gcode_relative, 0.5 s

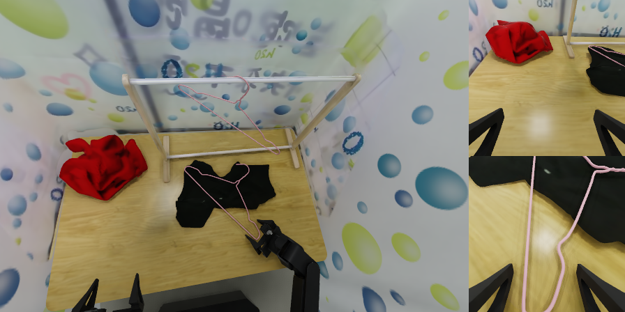R 642 -210 19, 57 52 -63, 67 -74 0, 71. L 550 221 134, 93 -2 -36, -1 -100 3, 100. Base. Camera 621 -15 794, 39 -18 -90, -12 -98 15

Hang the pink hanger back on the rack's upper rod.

T1 G91 G1 X2.0 Y0.9 Z-2.0 A0.7 B-1.1 C0.1 S71.6
T2 G91 G1 X0.0 Y0.0 Z0.0 A0.0 B0.0 C0.0 S99.0
